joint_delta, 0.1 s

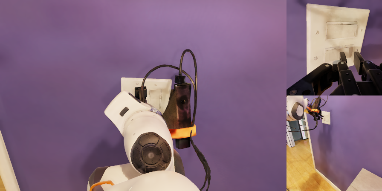R joints 4 -13 10 -147 -7 196 -83, 601 168 413, 83 23 -50, -48 -15 -87, 20. Camera -116 22 1107, 73 14 -67, 20 -98 0

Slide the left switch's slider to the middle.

R535416470427496489519541
